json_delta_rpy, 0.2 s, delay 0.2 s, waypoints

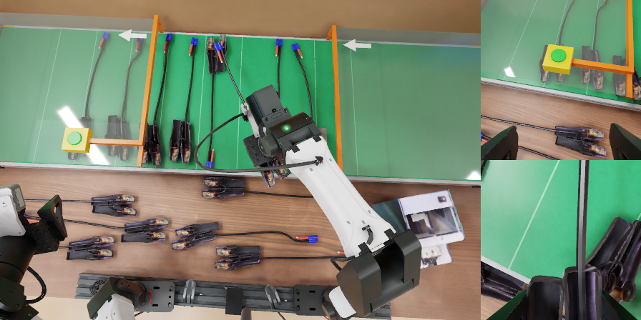R 363 -57 135, 21 12 -97, 45 -89 -2, 46. L 194 365 283, 75 16 -64, 19 -98 -1, 64. Camera 145 3 858, 25 -1 -97, 3 -100 2

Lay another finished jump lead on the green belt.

{"right": {"position": {"x": 39.1, "y": 30.1, "z": 1.4}, "rotation": {"roll": 0.1, "pitch": -0.6, "yaw": -15.0}, "grip": 0.31}, "left": {"rotation": {"roll": 0.1, "pitch": -0.1, "yaw": 0.0}, "grip": 0.68}}
